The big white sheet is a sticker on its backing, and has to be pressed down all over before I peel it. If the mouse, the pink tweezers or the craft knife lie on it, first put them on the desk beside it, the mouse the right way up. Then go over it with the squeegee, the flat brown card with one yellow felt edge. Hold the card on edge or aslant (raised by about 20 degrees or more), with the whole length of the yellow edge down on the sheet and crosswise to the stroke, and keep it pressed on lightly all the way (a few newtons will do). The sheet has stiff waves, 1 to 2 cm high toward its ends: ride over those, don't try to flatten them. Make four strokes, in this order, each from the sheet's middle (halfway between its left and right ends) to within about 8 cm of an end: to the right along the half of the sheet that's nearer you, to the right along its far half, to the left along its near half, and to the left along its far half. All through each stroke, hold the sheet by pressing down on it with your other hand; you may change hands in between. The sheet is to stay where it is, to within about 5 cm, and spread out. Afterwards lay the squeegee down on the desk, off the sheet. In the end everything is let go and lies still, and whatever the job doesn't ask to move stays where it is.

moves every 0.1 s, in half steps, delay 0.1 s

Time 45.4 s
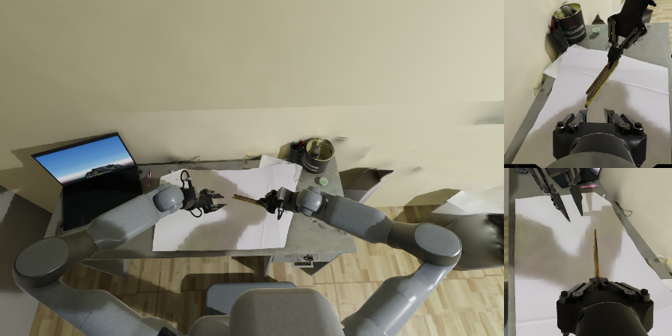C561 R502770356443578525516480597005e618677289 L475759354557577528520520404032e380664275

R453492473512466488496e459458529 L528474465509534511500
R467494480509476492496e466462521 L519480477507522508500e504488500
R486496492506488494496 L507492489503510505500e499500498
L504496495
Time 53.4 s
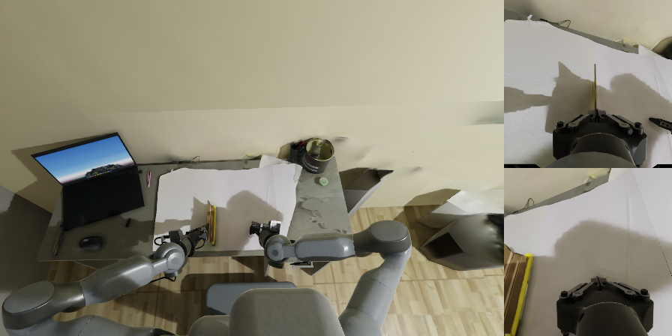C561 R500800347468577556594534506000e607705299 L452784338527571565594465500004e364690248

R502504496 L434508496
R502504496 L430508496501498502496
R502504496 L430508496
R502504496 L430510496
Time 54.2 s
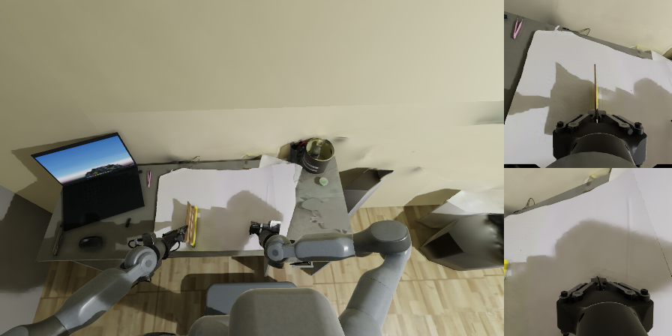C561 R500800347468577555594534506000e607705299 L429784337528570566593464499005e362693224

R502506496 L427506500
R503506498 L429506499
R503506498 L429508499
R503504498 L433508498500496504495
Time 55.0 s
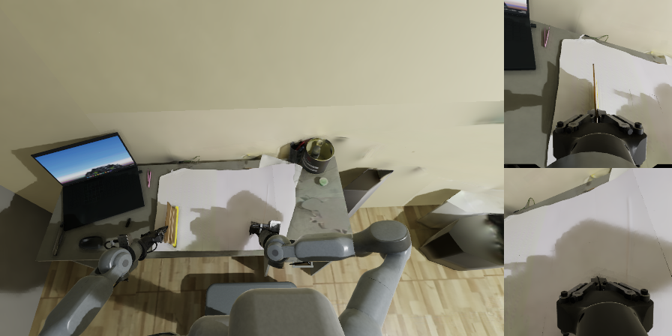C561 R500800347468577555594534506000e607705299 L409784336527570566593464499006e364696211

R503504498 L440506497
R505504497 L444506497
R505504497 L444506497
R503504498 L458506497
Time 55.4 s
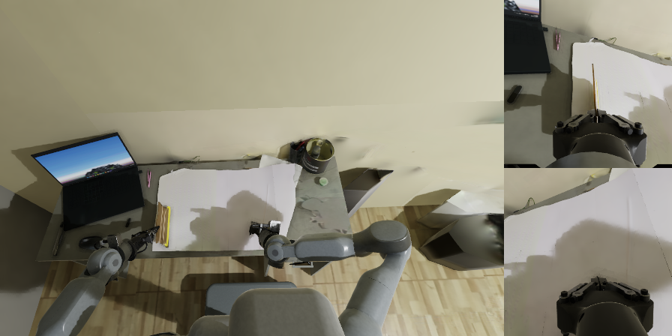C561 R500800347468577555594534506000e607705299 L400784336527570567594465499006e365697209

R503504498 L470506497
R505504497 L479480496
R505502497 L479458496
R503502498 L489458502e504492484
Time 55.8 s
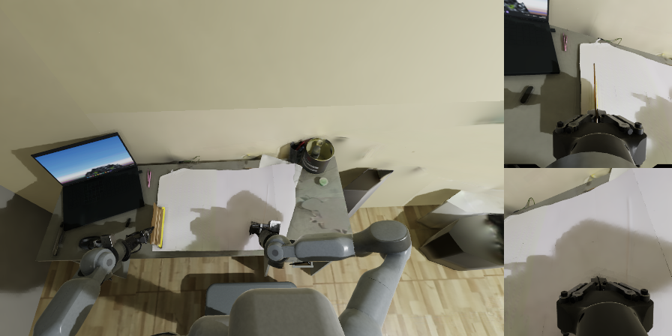C561 R500800347468577555594534506000e608704299 L395782335525572565594466502004e365697206

R503464498 L504454507e501488490
R503424498 L511452503
R494428506 L509464504
R489462513507500503500 L506486506
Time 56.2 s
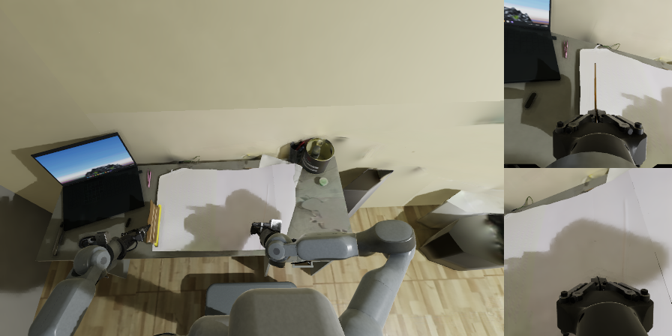C561 R501792346469578554594533505000e609702299 L396774335525571566594466501004e366696204

R494494506 L504500502
R491494505 L505502501
R500500500500500500500 L500500500
R500500500 L500500500
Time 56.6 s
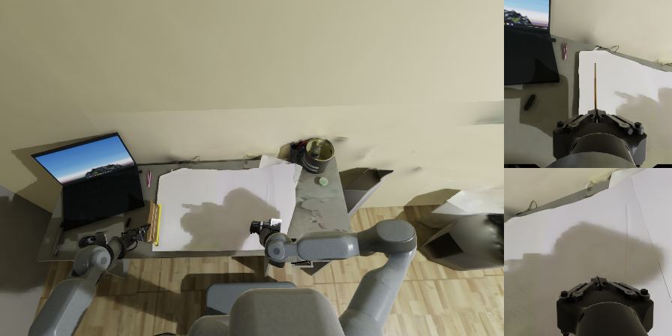C561 R501792345470579554594533505000e609701299 L396775335525571566594466501004e366696204

hold
R496494505
R495492508
R495492508
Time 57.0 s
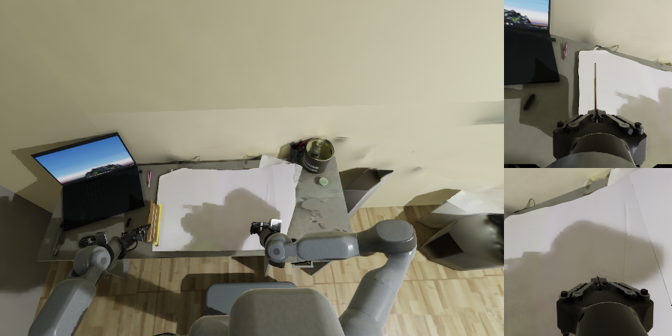C561 R502793345470579554595532505000e609701299 L396775335525571566594466501004e366696204

R496492505
R496492505
R497494502
R498496501
hold
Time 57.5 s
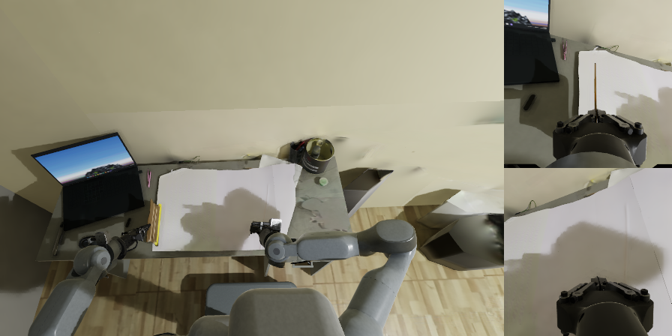C561 R502793345470579554594533505000e609701299 L396775336525571566594466501004e365696205

hold
R499498510 L520500514
R498498520 L537500527497500499496
R499496545 L577498549
R498496562 L597496567497502499496
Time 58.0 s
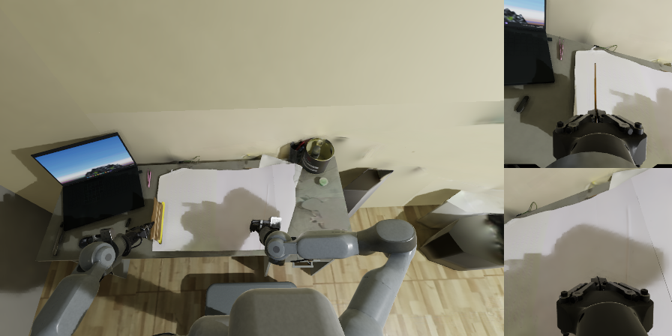C561 R501792349469579554594533506000e608700300 L402775341524571566594466503004e364695214

R499492583 L616496572496504500496
R499492587 L612498572
R498490593 L615498573496502500496
R498490593501502502500 L612500572493502500496
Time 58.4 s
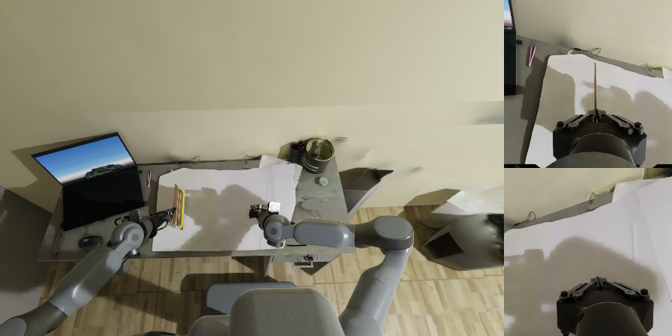C561 R500791365469579554594533506000e605699302 L426774356525573563594465503004e364691239

R500490592 L606500574
R500490592 L603498578498502501496
R498492585 L605498577496502500496
R498496581503502501500 L605496581
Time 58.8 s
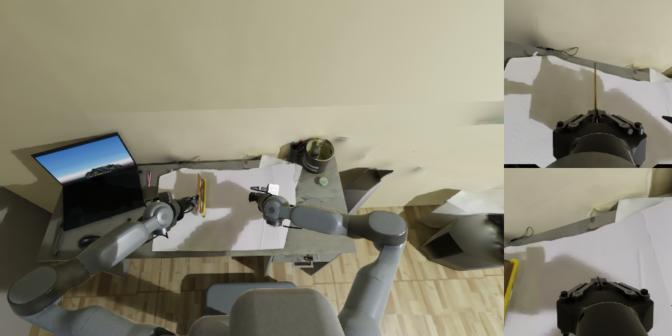C561 R499789383469578554594534506000e601699305 L449774371526576560594465503004e372687267

R500512561 L602498579497500499496
R500528542 L596502573496500500496
R500542519 L564522555
R501550506 L539542537
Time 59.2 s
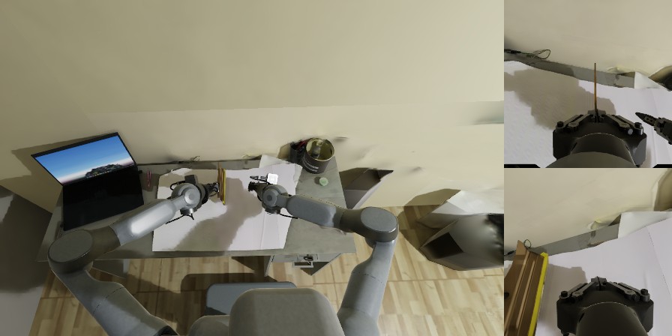C561 R499792392469577556594534506000e596700307 L469775385527576559594465502004e383687286

R502542499 L509554515
R503530498 L502544503
R503514501 L496524500
R504508500 L497508499
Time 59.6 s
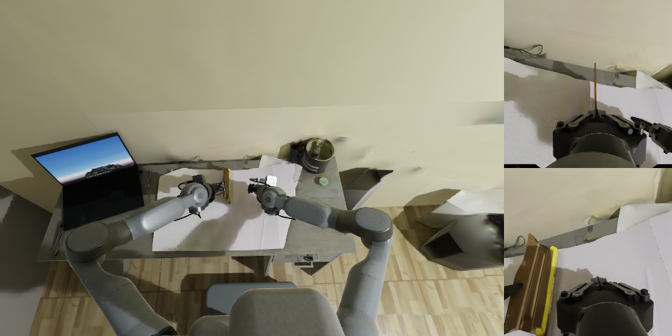C561 R499797392469577555594534506000e595703308 L470784387526577558594465504004e388690291

R503506498 L501500502
R503506498
R503506498
R503506498
R502504499
hold
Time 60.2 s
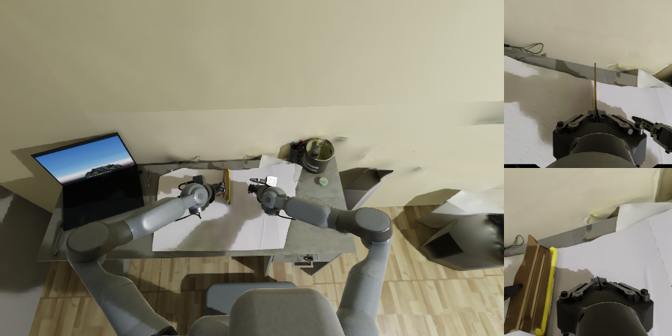C561 R499798392469577555594534505000e595703308 L470784387526577558594465503004e388691291

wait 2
L499500498
R500506500 L498504497
R497510499 L498508497
R497512499 L497514495
R496510500 L498514497
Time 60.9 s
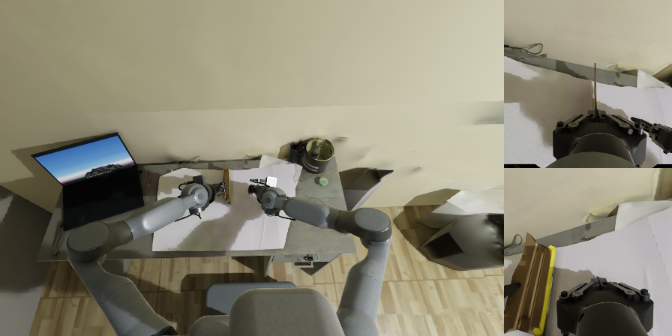C561 R499799392469577555594534505000e594703308 L470785387526576559594465503004e388691291

R496508500 L499512498
R497506499 L498512497
R498506497 L499510494
R500506496 L499510494
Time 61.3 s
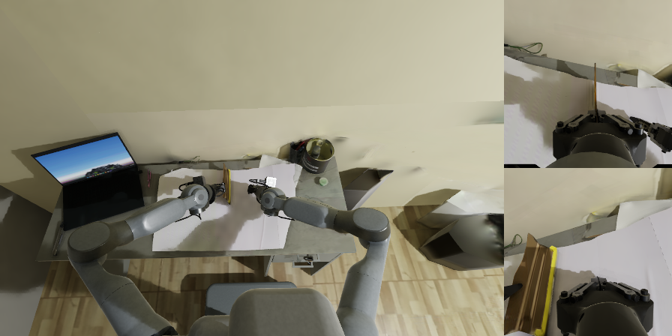C561 R498800393469577556594534505000e594704308 L470785387526576559594465503004e388691291

R500506496 L499510494
R500506496 L475510494
R500506496 L451510492
R500506496 L432510492
R500506496 L430512493
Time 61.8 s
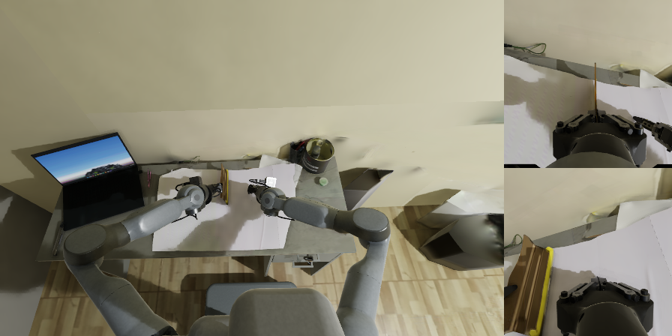C561 R498800393469577556594534505000e594704308 L464785387528576559593464502004e385691288

R500506496 L430512493
R500506496 L429512494
R500506496 L426514494
R500506496 L426514494
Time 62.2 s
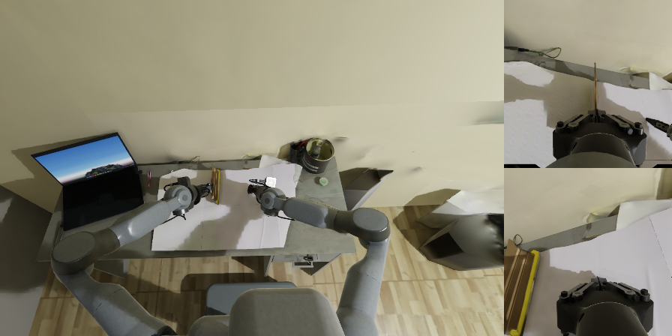C561 R498800393469577556594534505000e594704308 L453785386528575559593464502005e380690282

R500506496 L425516492
R500506496 L423518493496498505496
R500506496 L425518492496498505496
R500506496 L424518490
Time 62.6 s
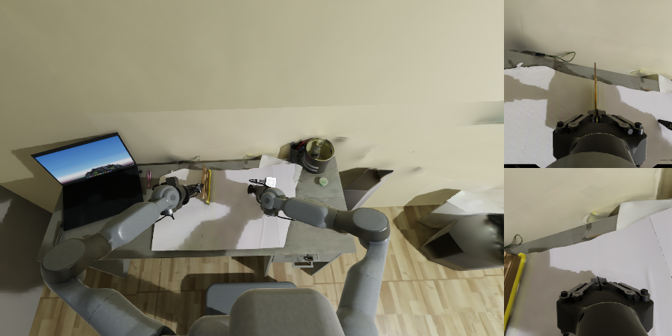C561 R498800393469577556594534505000e594704308 L442785386528576559593464501005e376690277

R500506496 L424516490
R500506496 L422514491
R500506496 L420514492
R500506496 L422514491
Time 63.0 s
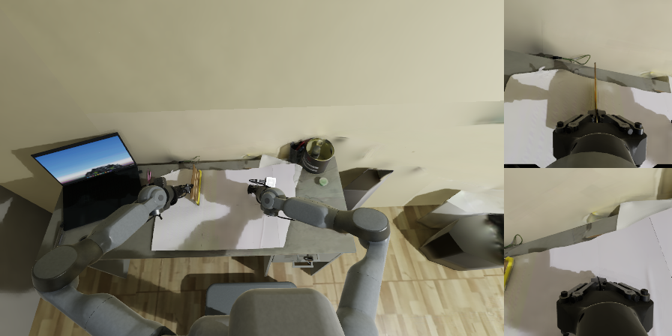C561 R498800393469577556594534505000e594704308 L430785386528576559593464501005e373690272

R500506496 L424514490
R500506496 L424514490
R500504496 L423514488
R501504495 L423512488
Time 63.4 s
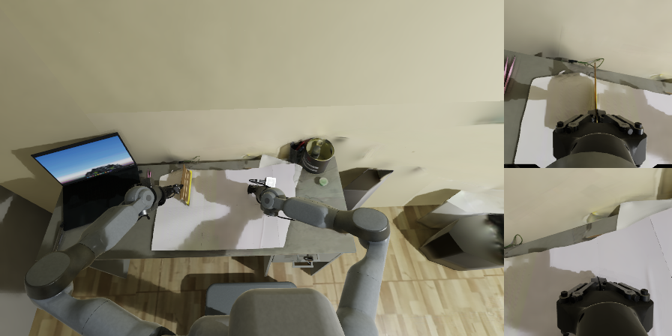C561 R498800393469577556594534505000e594704308 L419785385528576559593464501005e371689268

R501506495 L427512488e494488487
R501506497 L433512489e497486490
R500504496 L435516490
R501506495 L436520487
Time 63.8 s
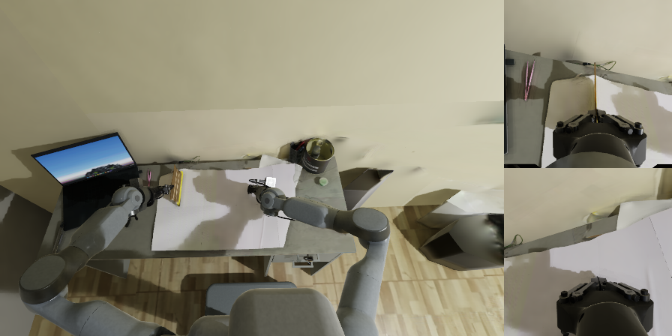C561 R498800393469577556594534506000e594704308 L408785385528576559593464501004e370688265

R501506495 L438520486
R502506496 L437518485
R501506497 L437518485495498503496
R500506496 L437518485495496503496
